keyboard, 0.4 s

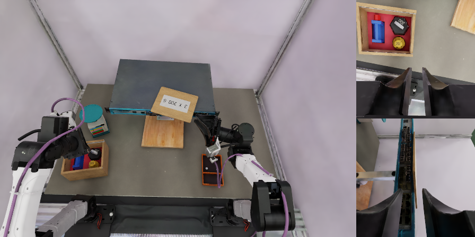R 97 669 455, -97 -6 24, 5 -100 -3, 35. L -335 692 330, -1 81 59, 95 -17 25, 19. Camera 964, 2 82 57, 100 -3 0

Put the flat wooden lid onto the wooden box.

R> a1 x1 L> x1
